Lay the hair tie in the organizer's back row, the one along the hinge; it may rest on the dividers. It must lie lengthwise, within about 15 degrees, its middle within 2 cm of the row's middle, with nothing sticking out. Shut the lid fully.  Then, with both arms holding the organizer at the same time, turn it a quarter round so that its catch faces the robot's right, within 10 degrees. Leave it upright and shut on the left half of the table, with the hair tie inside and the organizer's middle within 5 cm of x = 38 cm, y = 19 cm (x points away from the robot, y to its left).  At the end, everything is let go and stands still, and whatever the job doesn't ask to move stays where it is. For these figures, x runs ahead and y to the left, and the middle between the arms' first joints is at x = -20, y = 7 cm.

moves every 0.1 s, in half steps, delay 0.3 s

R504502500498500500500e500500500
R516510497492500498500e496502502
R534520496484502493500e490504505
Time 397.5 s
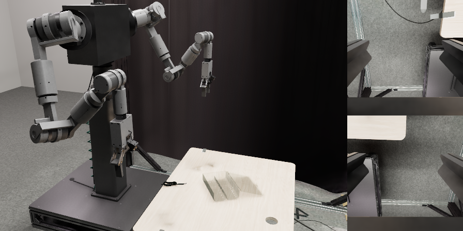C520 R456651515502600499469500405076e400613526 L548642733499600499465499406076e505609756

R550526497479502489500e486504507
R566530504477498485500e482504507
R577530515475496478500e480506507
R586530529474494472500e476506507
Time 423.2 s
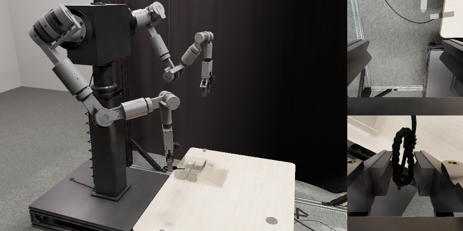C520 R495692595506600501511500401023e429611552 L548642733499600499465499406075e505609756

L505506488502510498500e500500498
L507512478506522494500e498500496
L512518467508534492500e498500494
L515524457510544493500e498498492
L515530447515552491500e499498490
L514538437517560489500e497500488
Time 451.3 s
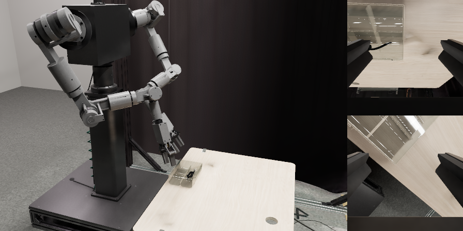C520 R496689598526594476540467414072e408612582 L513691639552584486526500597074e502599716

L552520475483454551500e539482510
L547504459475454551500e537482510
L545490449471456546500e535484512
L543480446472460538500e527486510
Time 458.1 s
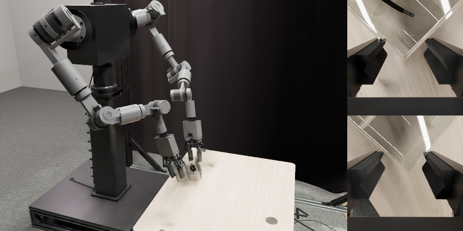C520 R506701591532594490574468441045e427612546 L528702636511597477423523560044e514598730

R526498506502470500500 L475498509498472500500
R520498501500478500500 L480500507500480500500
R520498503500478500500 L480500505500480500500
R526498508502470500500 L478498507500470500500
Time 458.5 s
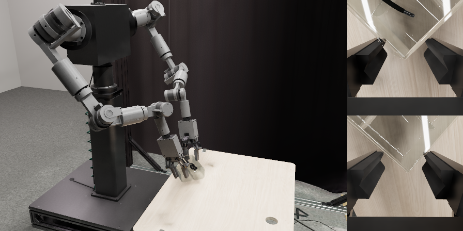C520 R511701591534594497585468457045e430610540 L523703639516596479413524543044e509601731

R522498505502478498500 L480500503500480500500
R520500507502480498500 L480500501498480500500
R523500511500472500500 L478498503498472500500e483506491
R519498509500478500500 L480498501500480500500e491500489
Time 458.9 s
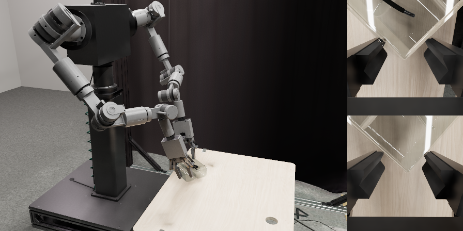C520 R516701591534594503591468472045e434608536 L519702641520597483407524528044e504603730

R519498511502478500500 L484498499500480500500
R523498515502472500500 L480498499498472500500
R519498513502478500500 L480498497498478500500
R517498513502478500500 L482500497500480500500
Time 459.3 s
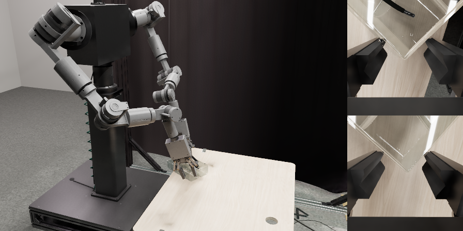C520 R520701593533594509594468489045e437605534 L515703642523596486404524511044e500605728

R521498517502474500500 L480498497500474500500e489494475
R517498515500478500500e515492511 L482498495498478500500e497492478
R515498515500480500500e513494513 L488498493500482500500
R515500519502478500500 L486498495500480500500
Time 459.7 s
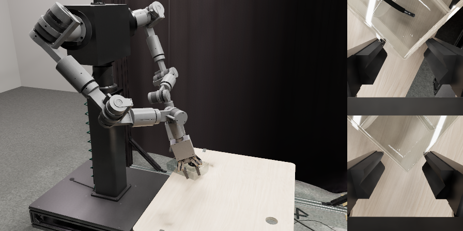C520 R526700595530594515594468509045e442602534 L510703642525596491404524490044e495605724

R517498517502480500500 L484496493498480500500
R511498513502486500500 L488498493500486500500
R509502515502488500500 L492502494500488498500e505488478
R507504514500486500500 L492504494498488498500e511486479
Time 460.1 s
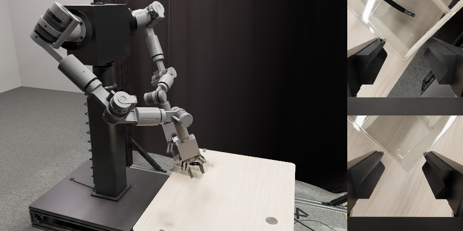C520 R529700597528594520592468522045e445601536 L508702642526596494406524477044e494604720

R507504514500486502500 L496502492498488500500
R507504514502488502500 L494502494500488500500
R507504514502490500500 L494502494500490500500
R503504512500490500500 L494502494500492500500
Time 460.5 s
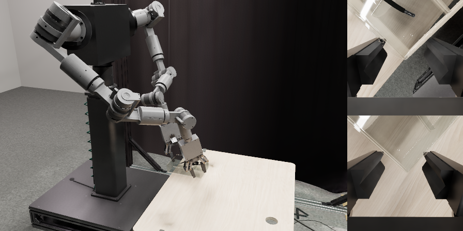C520 R531701599526594522590468531045e448599538 L506703641527596497409525468044e493603717

R502502508500494500500 L498500494e513488487
R500502506 L500502496e521488491
R498506504 L504504496
R498506504 L502506496
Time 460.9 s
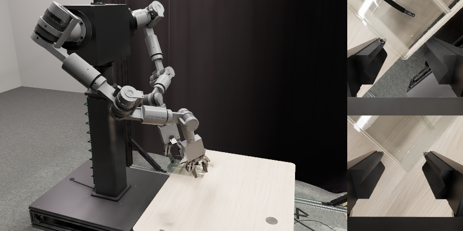C520 R532702601525594524587468537045e450598540 L504704640526596499411524461044e491602714

R498506504 L500506496
R498506504 L500504498e514492495
R498504504 L502502498e518490495
R500504502 L504500498
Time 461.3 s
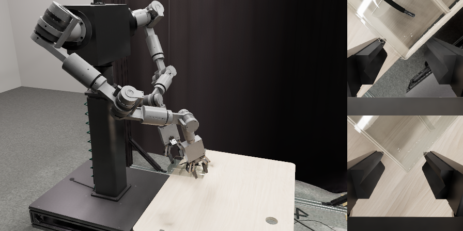C520 R533703600525594524587468536045e450598541 L505705641527596499411525462044e494601713

R500504502 L500502500
R500504502 L500504498
L500504500
R500502500 Le516490495
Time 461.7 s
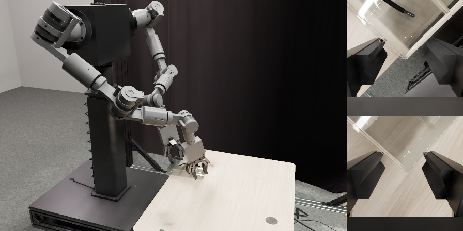C520 R532704600524594524588468536045e450598541 L504706640527596499411524462044e495599712

R500504500502498500514 L500502502498500498514e518488495
R500504500502500500513 L502502500498500498514
R500502500500500500510 L500504502500500500512
R502502498
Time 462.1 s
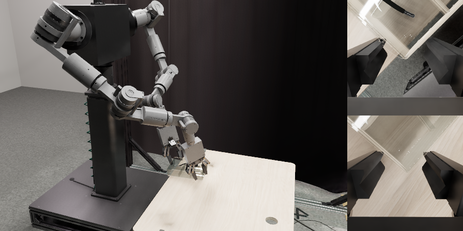C520 R532705601524594525587468537047e450598542 L503706640527596497411524461047e496599712

R502504496 L498502502
hold
Le510494497
Le510494497
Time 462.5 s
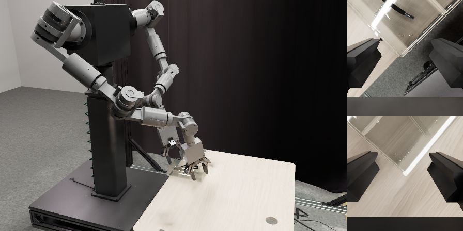C520 R532706601524594525587468537057e450598542 L503706640527596497411524461057e497598712

hold
hold
hold
hold
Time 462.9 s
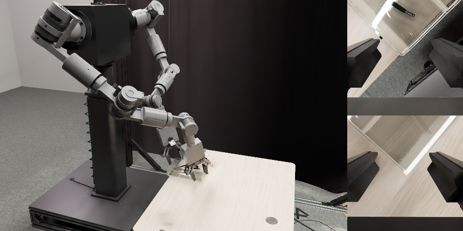C520 R532706601524594525587468537057e450598542 L504707640528596497411525461057e498598711

R500494498500500500507 L498492508500502500514
R500488494500500500507 L495482516500506500514
R500486492500500500506 L497482520500506500510
R501482490500500500508 L499488514498510502500
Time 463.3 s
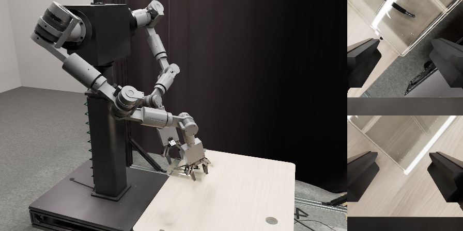C520 R532705601524594525587468538058e450598541 L503706640527596497411524462060e499598713

R499476490500500500507 L502494508498516502500
R499474488500500500506 L502498508498518502500e533492520
R501480490 L500498506498514502500e529492516
R492482492504510500500 L506496506498518502500
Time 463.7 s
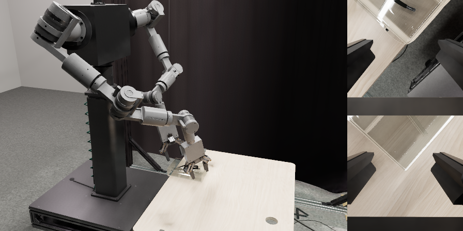C520 R532701600523594526587468537067e450598538 L503703643526596493408523469069e504598717

R484480493508518502500 L504496508498522502500
R483482491510518503500 L505496510498520502500
R485482491510520501500 L504496508496522504505
R483482489510520501500 L506494506496522504505
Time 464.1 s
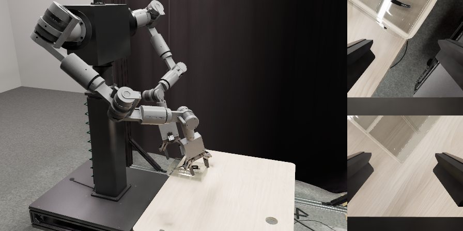C520 R530696598525593527590468530068e447598533 L503702645523597488404521482069e510597722

R483482491508518502500 L506496506498520502505
R479478489510522503500 L516486503496526502500
R477472491514528501500 L530476504496530504500
R481482489510522501500e457518483 L532480502498522502500
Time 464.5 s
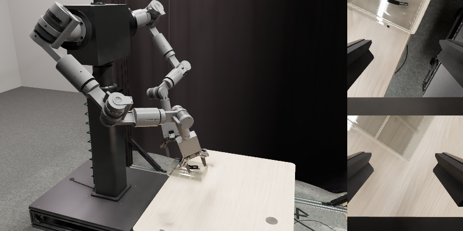C520 R527692597528591530593467514068e441601527 L504701645519597482402519498072e517595728

R486488493506512500500 L524484497498514502500
R488492495506510502500 L516488497498510502500
R492492498504508502500 L514490499498510502500
R492492496504508500500 L514490499500510502500
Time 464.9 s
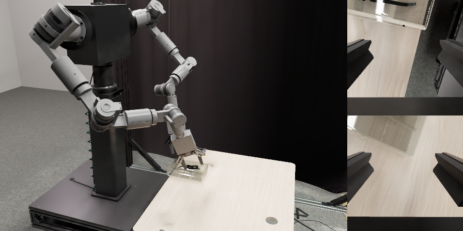C520 R523688595532589532594468496068e434604523 L509697646513596477403517516072e524591733

R494492498504508500500 L514492499500508500500
R494496496502506500500 L510494499
R496496498502504500500 L508494500498504502500
R494496498502506500500 L508494498498506502500
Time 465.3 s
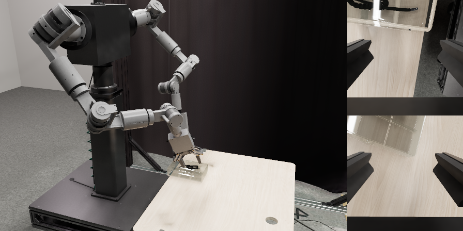C520 R522686595533588533594469490068e432605522 L512695645511596476404517522072e527588734

R496494498502506500500 L510494501500506500500
R496496498502504500500 L506494498
R496496498502504500500 L506496498500504502500
R496496498502504500500 L506496500500506502500
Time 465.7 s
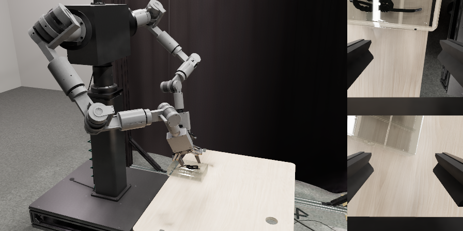C520 R521685594534588533594469486068e429605521 L514694644510596474405517526072e530586735

R496496498502504500500 L506496500
R496498498 L504496500500502500500
R498498498502502500500 L504498500500504500500
R498498500 L504498500
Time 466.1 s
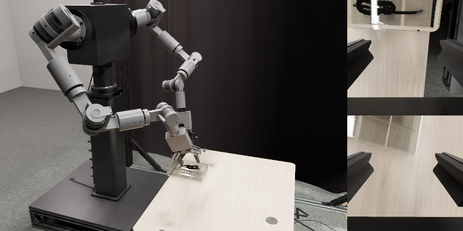C520 R520684594535587534593469483068e428606520 L515693644508596474405516528072e531585735

R498498500502504502500 L504498500500502500500
R498496498 L504498500
L504498500498502500500
R498498500500502500500 L502496500498504502500
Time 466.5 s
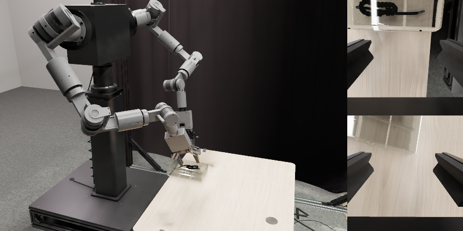C520 R520684593535587534593470480068e427606520 L516692644508596473406516531072e532584735

R498498500502504500500 L504498500
R498498498 L504498500
R498498498 L504498500500502500500
R498496500500502500500 L504498500
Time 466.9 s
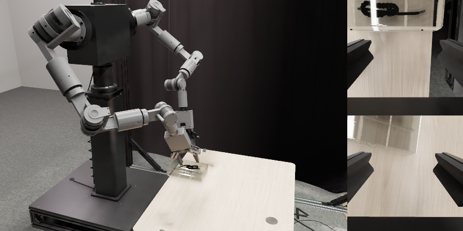C520 R519683594536587534593470479068e427606520 L516692644506596472407516533072e533583736

R498498500502504500500 L502498500500502500500
hold
hold
hold
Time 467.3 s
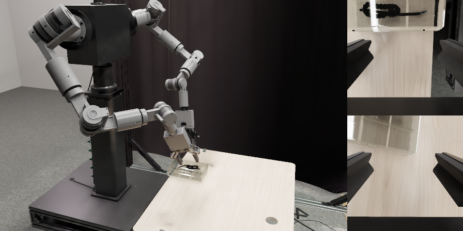C520 R519683593536587534593471477068e426606519 L517691644506596472407516534072e533583736

hold
R497504514504504498500e489508511
R487512549512514499500e460528540
R473524587524530499500e421548577
R458532604534544500500e383556609
R447538591538556502500e354548632
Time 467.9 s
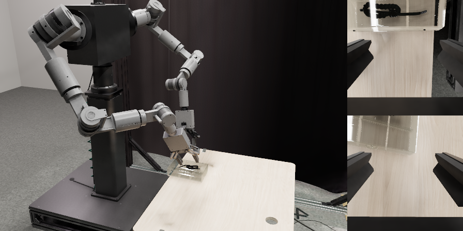C520 R519683597539585535591471470068e419609525 L517691644506596472407516534072e533583736

R434544564538564508500e341528643
R422550531531566512500e345502643
R418554503523562513500e364482628
R424548490515550513500e398474600
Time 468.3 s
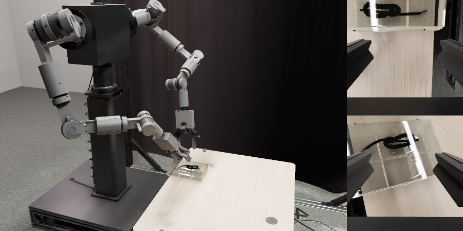C520 R509691614553576538571485431068e396617548 L517691644506596472407516534072e533583736

R447532489508530508500e438478560
R478512495502510504500e476490525
R496502498
hold
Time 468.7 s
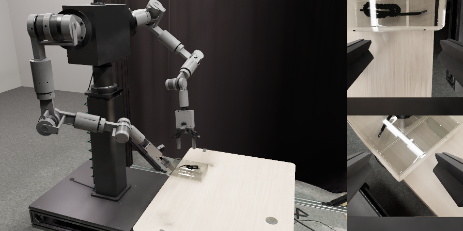C520 R494701614558577527542500409068e374615568 L517691644506596472407516534072e533583736

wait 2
R502502502 L502510498
R502506502 L502524498
R504506502 L502528498
R504506502e510508473 L502528498
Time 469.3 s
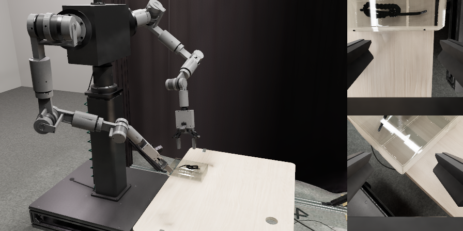C520 R494701614558577527541501409068e372614570 L517692643506596472407516534072e533583736

R504504502e512510469 L502526498
R504506498 L502528498
R504506500 L502528498
R504506502 L502526498
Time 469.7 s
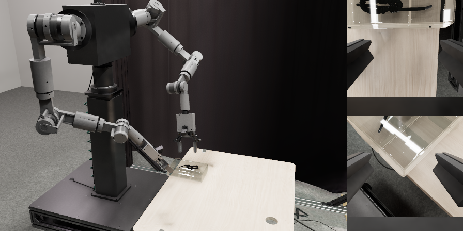C520 R494702614558577527541501409068e374615568 L519697643506596472407516533072e532584735

R504506502e509506481 L502526498
R504504500e509506477 L502524498
R504502498 L502516498
R502508500 L498514496
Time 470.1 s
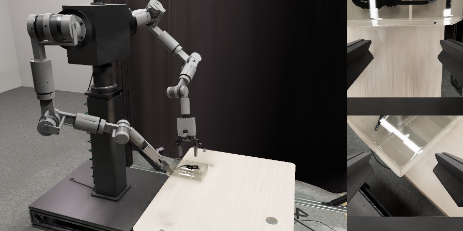C520 R495703615558577527541501409068e375616566 L520704643507596472407516534072e529586734

R502514500 L496514492
R502514500 L496514492
R502512502e511504481 L498512494
R502510502e511504479 L496512496
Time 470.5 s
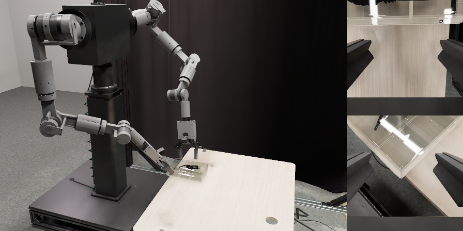C520 R496705614558577526541500409068e377616563 L520706642507596472407516534072e528588733

R504510498 L496510494
R502508500 L498508494
R502506504 L498506494
R504504506 L496504494
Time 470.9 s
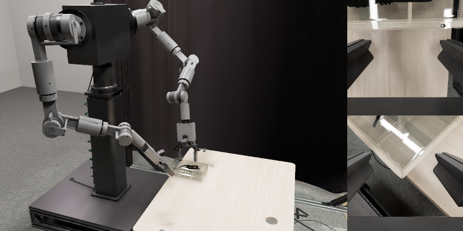C520 R496707615558577527541501409068e379617561 L519709641507596472407516534072e526589731

R504502506 L496502494
R504500506e509502490 L496502494
R504502504e509502486 L498502494
R504502504 L498500496
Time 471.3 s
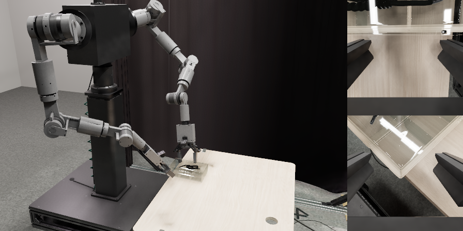C520 R497708615558577526541500409068e380617561 L518710639507596472407516534072e525589729

R502502504 L498500496
R502500504 L498502496
R504500502 L498502496
R502500504 L498500496
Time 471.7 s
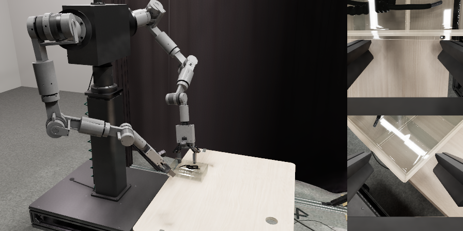C520 R497709616558577526541500409068e382617561 L518710639506596472407516534072e524589728

R502500504 L498500496
R502500506e509502488 L498500496
R502500504e509502486 L498500494
R504500504 L496500494
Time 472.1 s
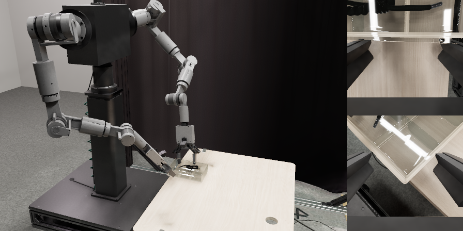C520 R498709617558577526541501409068e382617561 L518711638507596473407516533073e524589727

R502500506 L496500494
R502500506 L498500494
L498498496
hold
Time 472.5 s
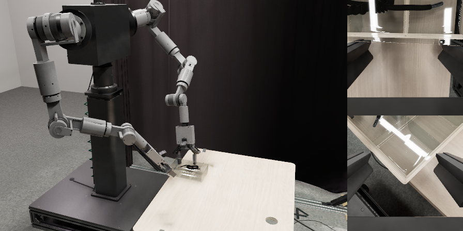C520 R498709617558577526541500409070e383618560 L518711638507596473407516533073e523589727

Re505502490
Re503502490
hold
hold
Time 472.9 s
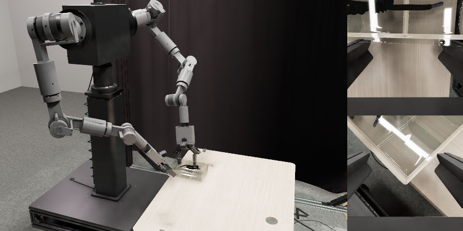C520 R498709617558577526540500408071e384618560 L518712638507596474407516533073e523589726

hold
R500490502 L498492496
R502482502 L498484496
R512478505 L510478501
R524476507 L522476503
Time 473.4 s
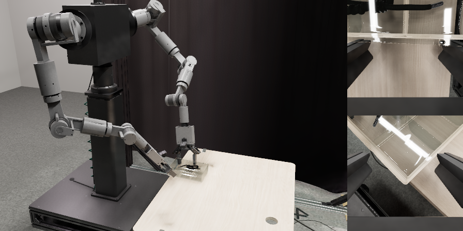C520 R498709617557578526540500409071e384618559 L518711638507596474407516534073e524589727

R529484510500498498500e529502492 L528486504
R529494510e535502490 L528494504
R530498508 L526498506
R529498510 L526498506
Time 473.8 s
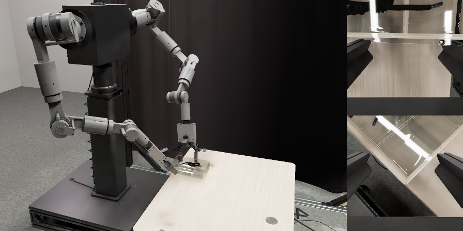C520 R501705618557578526540501408071e387618560 L521707639507596474407516534073e526587728

R529496510 L526498504
R525496510 L524498503500498500500
R527496510500498500500 L522500505
R529498510e537498492 L524500505
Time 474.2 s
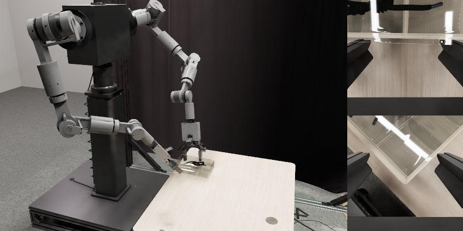C520 R507706620558578526541500409071e393618559 L527707641507596474407516534073e528585729

R529498510e537498492 L528498504
R530496508 L528498504
R529496510500498498500 L526498506
R529498510 L526498506
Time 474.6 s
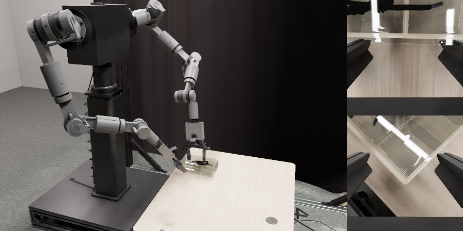C520 R513706621557578526541500409071e400618560 L532707642507596474407516533073e530584730

R529498510 L526500506
R526496508 L522498503500498500500
R526496508 L522498503
R527498510500498500500e536494494 L526498504
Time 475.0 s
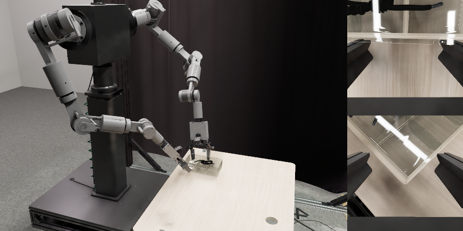C520 R518706623557578526542500409071e406617560 L538707644507596474407516533073e532583731

R529496512e540492494 L528498504
R532496508 L526500504e502502508
R531496510 L526500506e502502508
R529496510 L526500506
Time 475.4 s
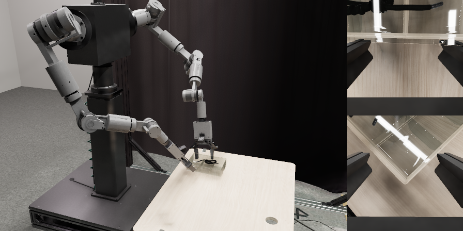C520 R524706624557578527542500409071e412616561 L543707645507596475407516532073e533582732

R529496510500496498500 L526498506
R525496510 L522498503498498500500
R525496510 L522500503
R527498510 L524500505
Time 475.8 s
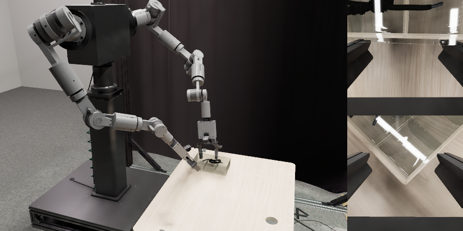C520 R529706626557578527543500410071e419614562 L549707647507596475407516532073e533582733

R529496510 L526498506
R529496510 L526498506
R529496510e540484502 L528498506
R529496510e542482502 L526498504
